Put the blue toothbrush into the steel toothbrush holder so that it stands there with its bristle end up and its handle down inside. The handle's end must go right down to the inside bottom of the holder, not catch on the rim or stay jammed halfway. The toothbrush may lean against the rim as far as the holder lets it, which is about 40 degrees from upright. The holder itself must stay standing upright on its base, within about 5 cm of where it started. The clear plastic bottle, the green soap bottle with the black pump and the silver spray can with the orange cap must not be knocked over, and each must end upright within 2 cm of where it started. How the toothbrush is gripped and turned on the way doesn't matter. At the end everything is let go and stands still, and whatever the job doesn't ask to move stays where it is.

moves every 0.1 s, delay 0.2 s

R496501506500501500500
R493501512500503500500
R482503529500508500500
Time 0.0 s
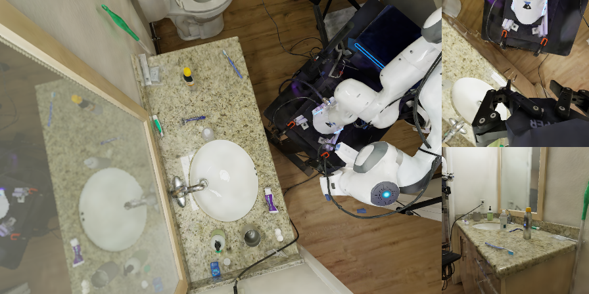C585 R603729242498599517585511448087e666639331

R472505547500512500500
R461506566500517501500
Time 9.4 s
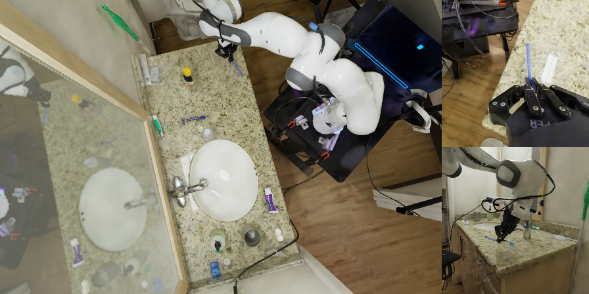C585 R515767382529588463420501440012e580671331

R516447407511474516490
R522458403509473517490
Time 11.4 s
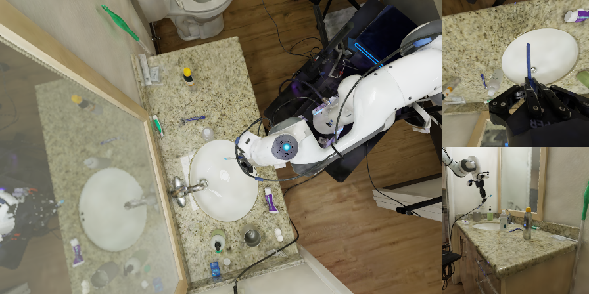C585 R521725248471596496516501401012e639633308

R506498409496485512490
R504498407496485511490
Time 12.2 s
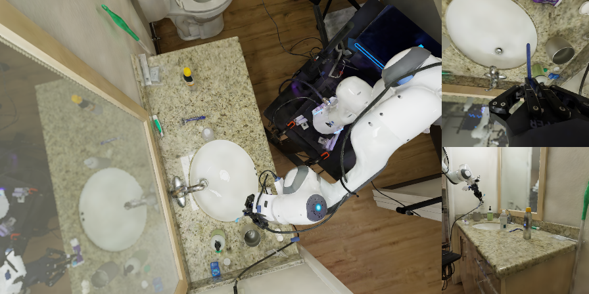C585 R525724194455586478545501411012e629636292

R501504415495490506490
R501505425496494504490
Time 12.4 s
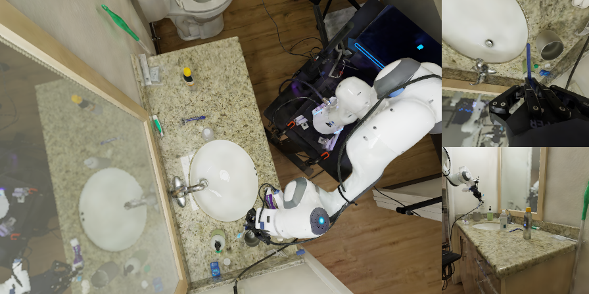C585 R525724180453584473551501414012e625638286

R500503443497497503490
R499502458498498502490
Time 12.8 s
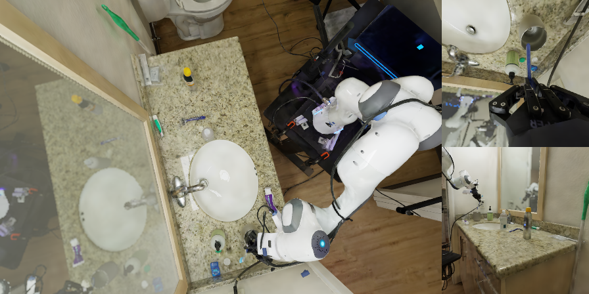C585 R526726162452582468556500417012e619643277

R502497493
R504497497
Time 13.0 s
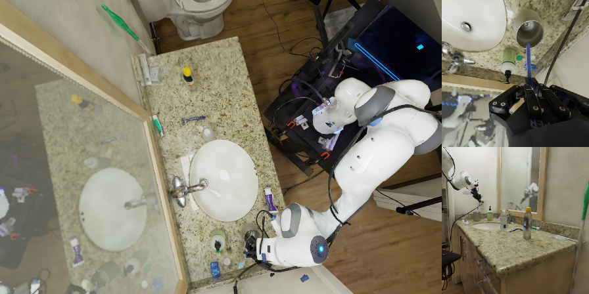C585 R525727160452581467556499417012e618645275

R505498498
R506499498
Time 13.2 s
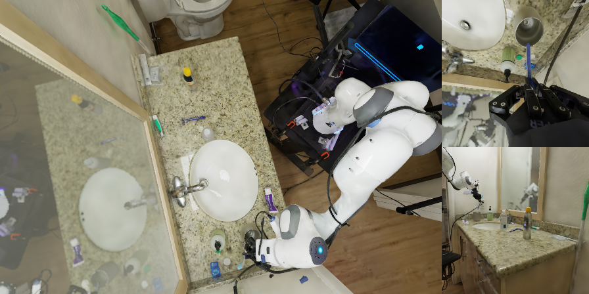C585 R524726159452581467556499417012e618645274

R506499499
R504499500
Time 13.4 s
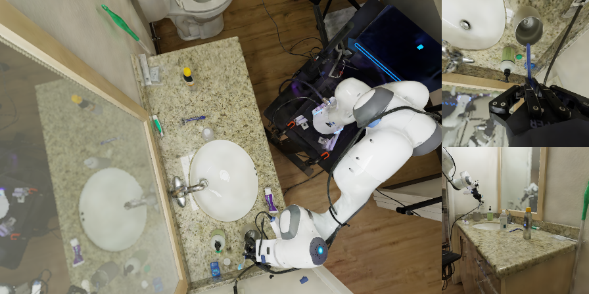C585 R525726159452581467556500417012e618645274

R502499501
R500499502
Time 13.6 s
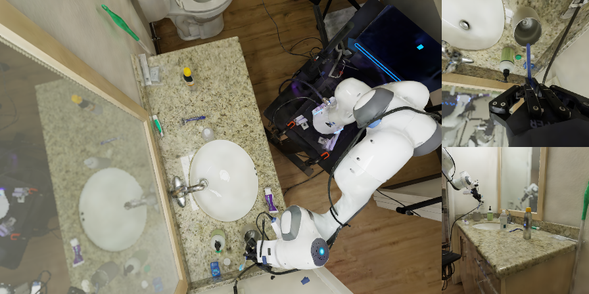C585 R526726158452581467556500417012e618645274

R500499503
R500499503
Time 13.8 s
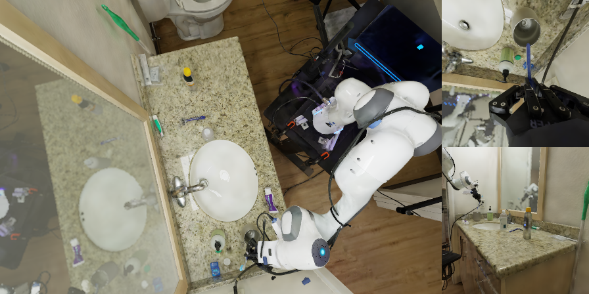C585 R526726158452581467556500417012e618645274

R500499502
R501499502
R501499501
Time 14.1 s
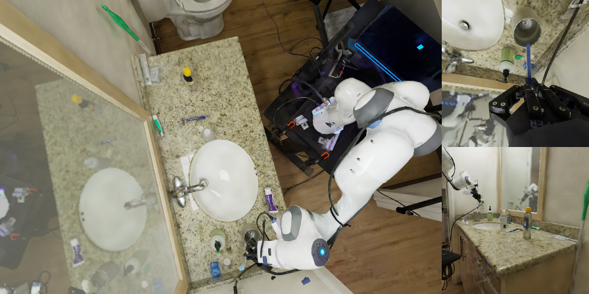C585 R525726158452581467556500417012e618645274

R501499501
hold
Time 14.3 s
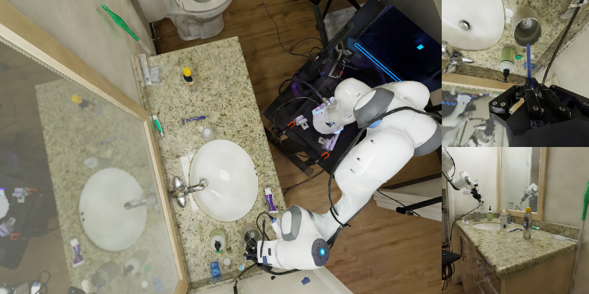C585 R525726158451581467556500417012e618645274

hold
hold
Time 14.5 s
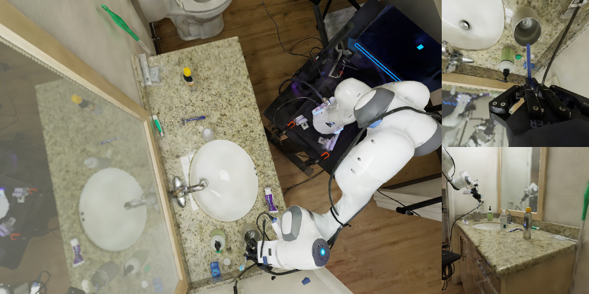C585 R525726159451581467556500417012e618645274

R501501501
R502506502
R502511502
R504523503
R505533503
R506542502
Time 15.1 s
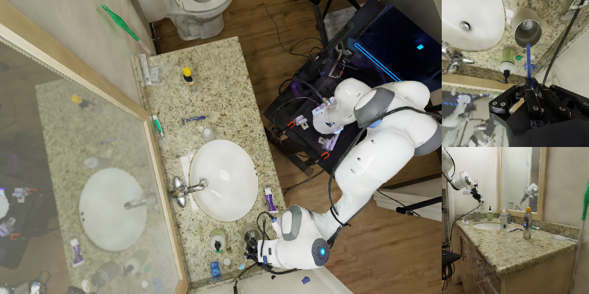C585 R526728160452582468556501417012e618645274

R505545500
R503536498
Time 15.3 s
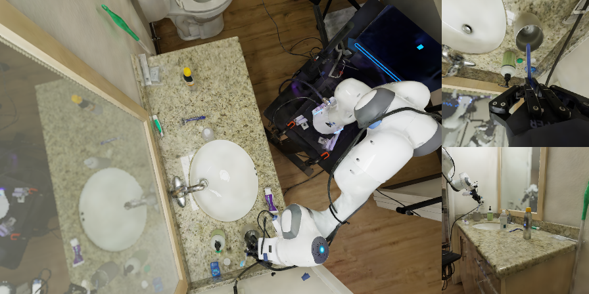C585 R527733161451582469555501417012e618645273

R503531497497499501490
R502526496497499501490
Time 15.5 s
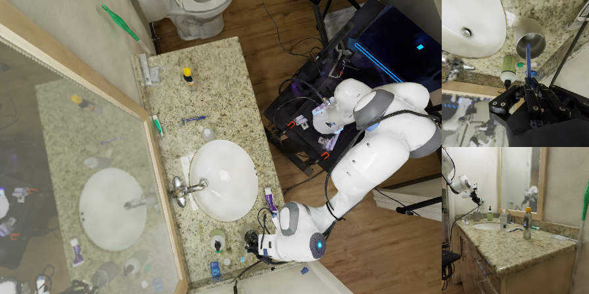C585 R528740162451582469555502417012e618646272

R502523496497499501490
R502520495
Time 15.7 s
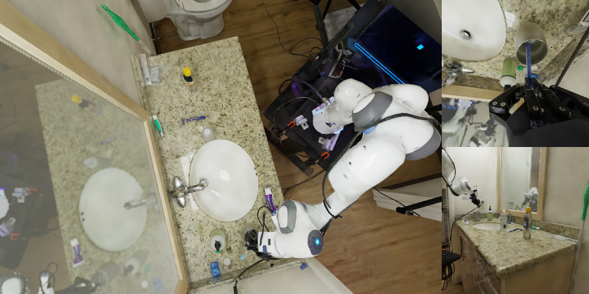C585 R529743163451582469555502417012e617647271

R501517494
R501515494
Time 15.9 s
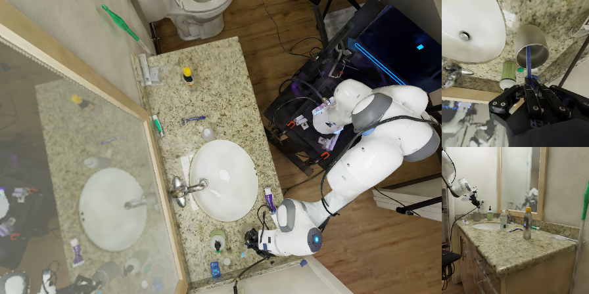C585 R529746163451581469555502416012e617647271

R500514494
R500514494
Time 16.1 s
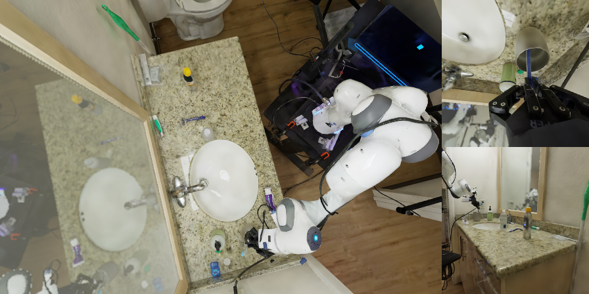C585 R529748163451581469555502416012e617648270

R500512494
R500512494
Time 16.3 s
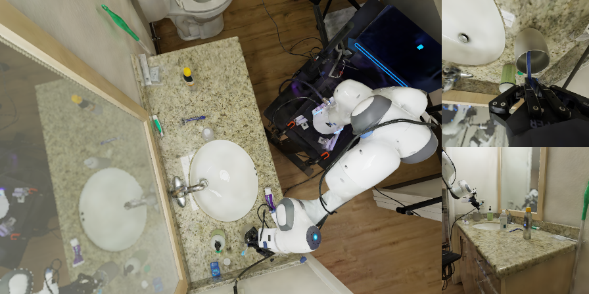C585 R530749163451581469555502416012e617648269

R500511494
R500509494
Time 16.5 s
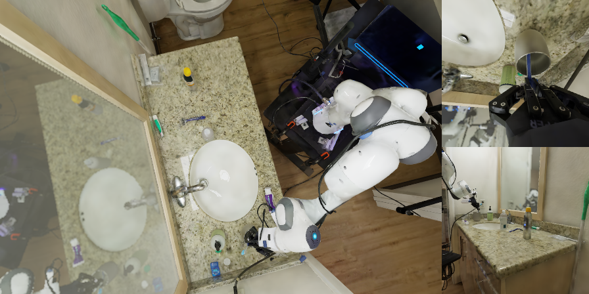C585 R530751163451581469555502416012e617648269

R500507494
R500505493
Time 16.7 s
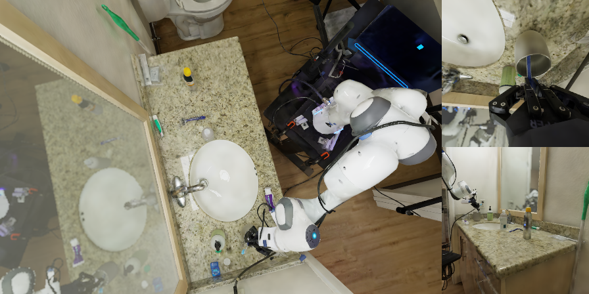C585 R530751163451581469555502416012e617649269

R500505493
R499504493
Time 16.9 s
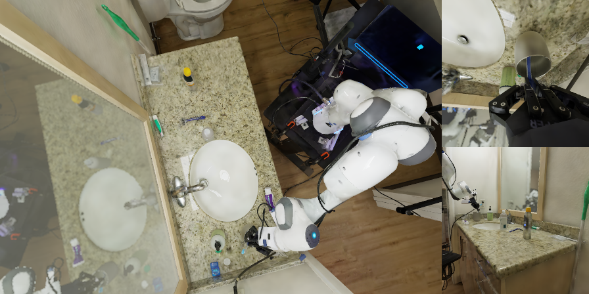C585 R530752163451581469555501416012e617649268

R499504494
R499504495
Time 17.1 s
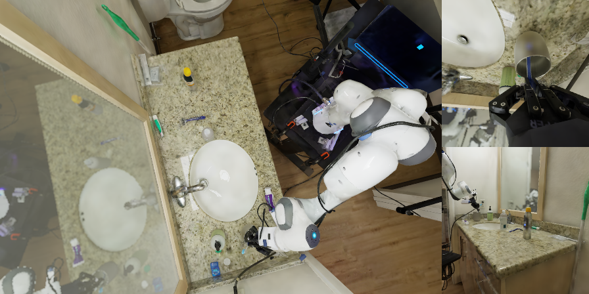C585 R530752163451581469555501416012e617649268

R499503496
R499502497
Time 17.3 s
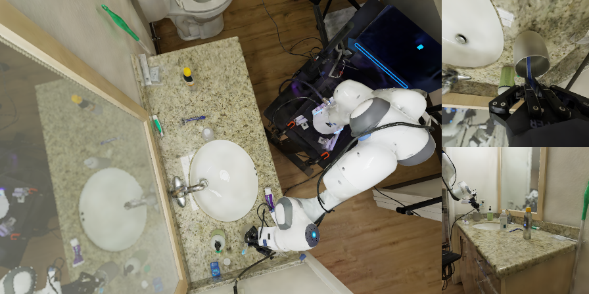C585 R530752163451581467556500417012e616649268

R498500498
R498498498
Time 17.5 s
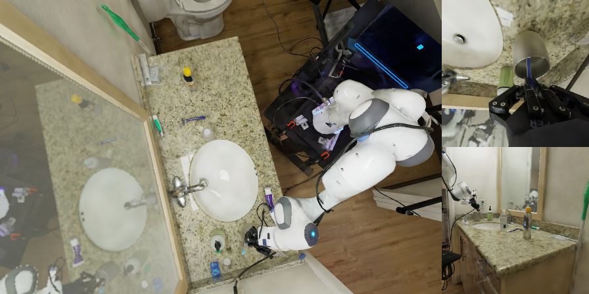C585 R530753162451581467556500417012e616649268

R498498499
R498498499
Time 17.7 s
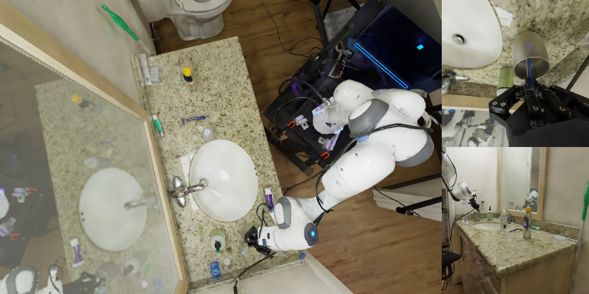C585 R530753162451581467556500417012e616649267

hold
hold
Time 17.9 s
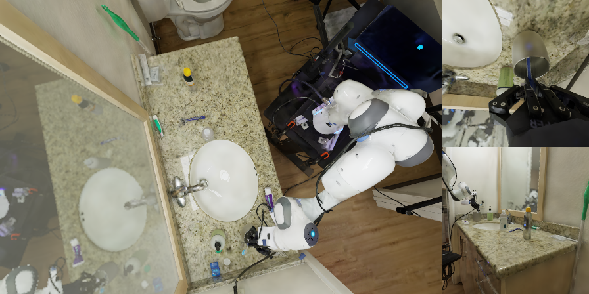C585 R530753162451581467556500417012e616649267

hold
hold
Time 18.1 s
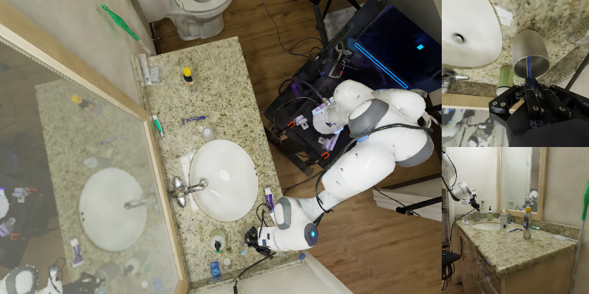C585 R530753162451580466556500417012e616650267

hold
R500501500501500500524
R500500500501500500524
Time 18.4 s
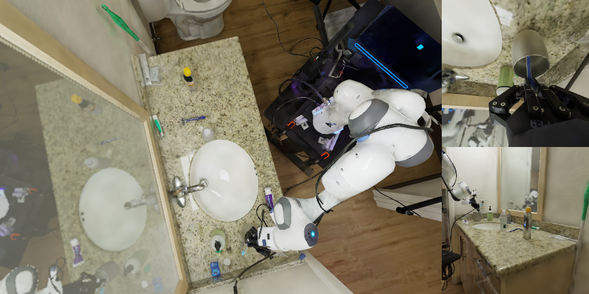C585 R530753162451580466556500417012e616650267

R500500501501500500523
R500500501501500500514
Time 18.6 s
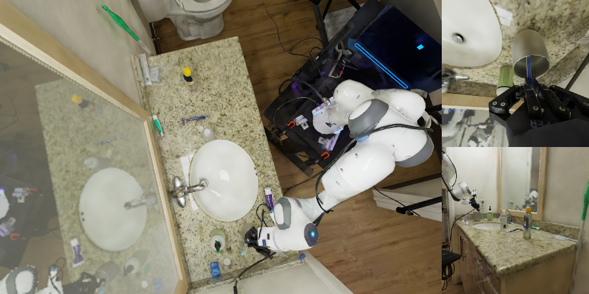C585 R530753162451580466556500417021e616650267

R502497503501500500508
R504493504
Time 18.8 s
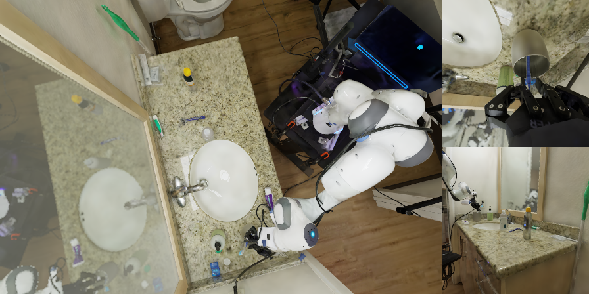C585 R530753162451580467556500417036e616650267

R510480507500500500505
R516469511
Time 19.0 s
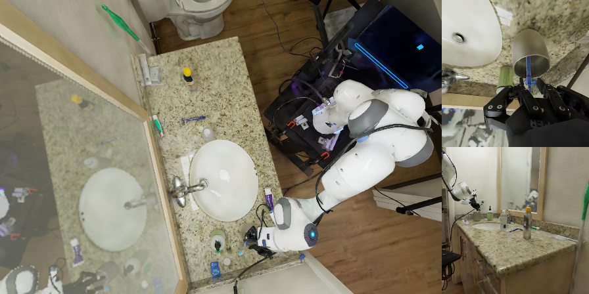C585 R530753162451580467556500417038e616650267

R522454516501500499505
R529446521
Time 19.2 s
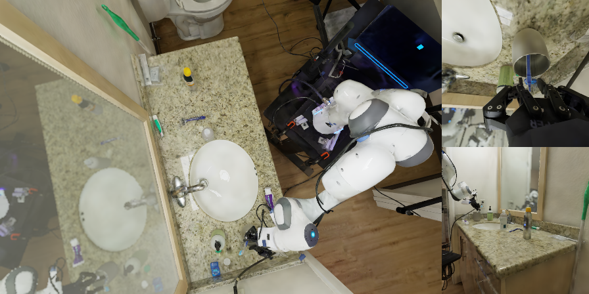C585 R530750161450580466556500417041e617649269

R531446524501500498505
R530450525
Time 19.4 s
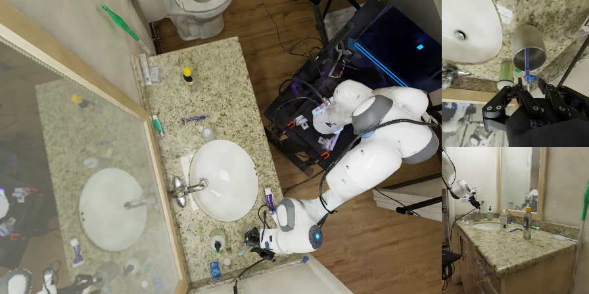C585 R531743162449579467555500417044e619646272

R526464524501499497505
R522476521501499497500
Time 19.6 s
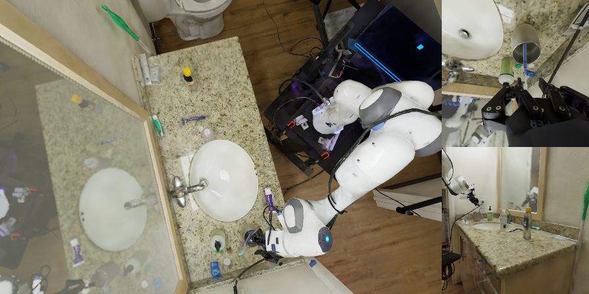C585 R534734163449579467555500416047e623642276

R517490516501498497500
R513498513501498497500
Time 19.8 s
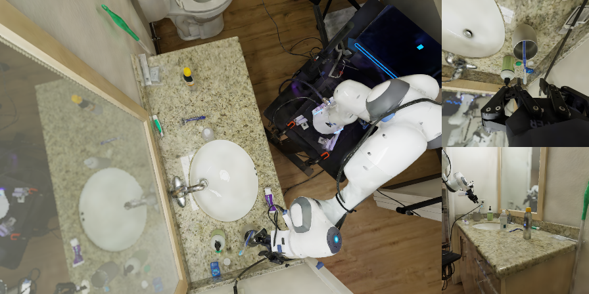C585 R536728165448579467555501416050e625640280

R511502510501499497500
R509502509501499497500
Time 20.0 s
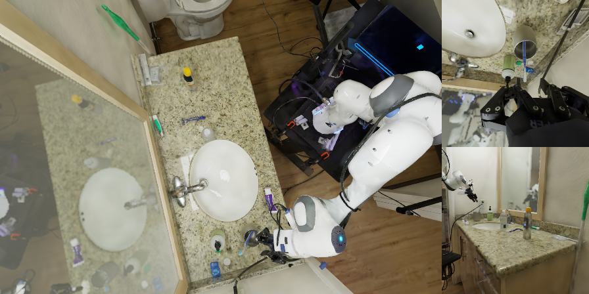C585 R537727166449579467555501416050e626639281

R509501508501499497500
R509501508500499497500
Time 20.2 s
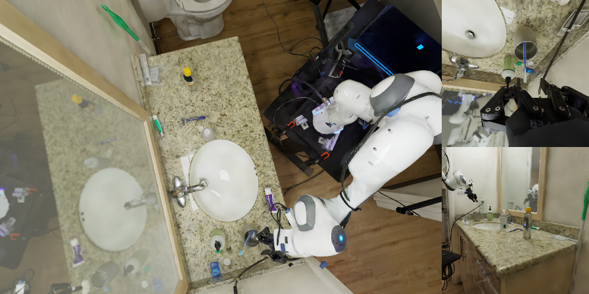C585 R537728167449579467555501416050e626639281

R508500507
R506499506
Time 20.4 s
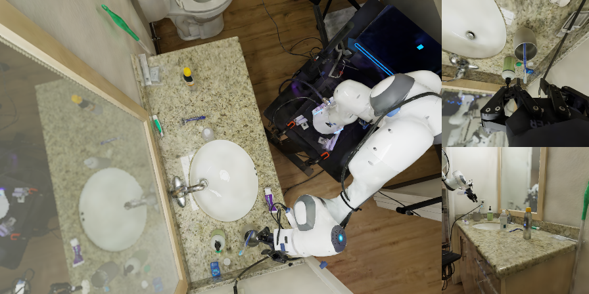C585 R538728167450580467555500417050e627639282

R504498504
R502499501
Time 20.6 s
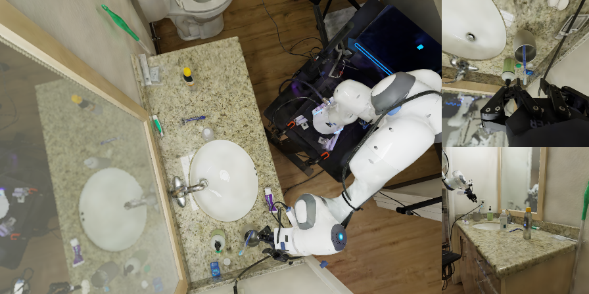C585 R539728168451581467555500417050e627639283

hold
R499501499
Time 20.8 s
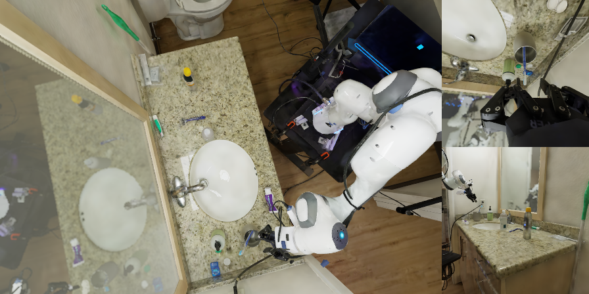C585 R540728169451581467556500417050e628638283

R498501498
R498501498
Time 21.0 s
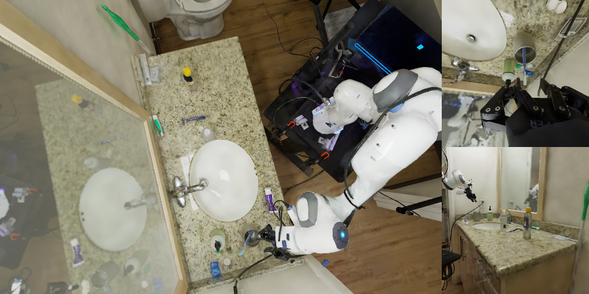C585 R540728169451581467555500417050e628638284

R498500498
R498500498
R498500498
R499500497
R499500497
R499500497
R499500497
R499500497
R499500497
R499500497
R499500497
R499501498
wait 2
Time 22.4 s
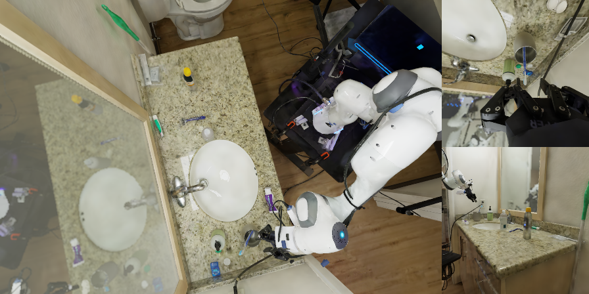C585 R540728169451581467555500417050e627638283

hold
